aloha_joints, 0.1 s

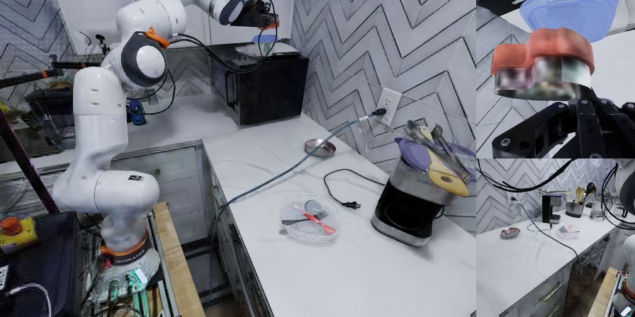R joints 61 23 -41 -64 44 146 -31, 712 456 519, 69 60 -41, -65 76 2, 2. Camera 109 -551 589, 35 74 -57, 90 -44 -2
[1.059, 0.404, -0.714, -1.121, 0.760, 2.553, -0.535, 0.03]

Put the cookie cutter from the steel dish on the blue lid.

[1.002, 0.532, -0.711, -0.958, 0.760, 2.495, -0.460, 0.00]
